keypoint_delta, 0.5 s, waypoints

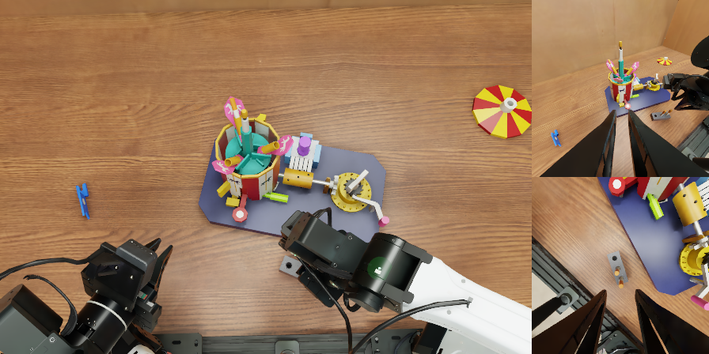R 85 760 108, -19 97 16, 66 1 75, 38. L -143 606 107, 44 40 80, 87 2 -49, 17. Camera 886, 0 94 33, 100 0 0

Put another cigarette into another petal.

R502520496511505486515503495 L499500499495501504503502499
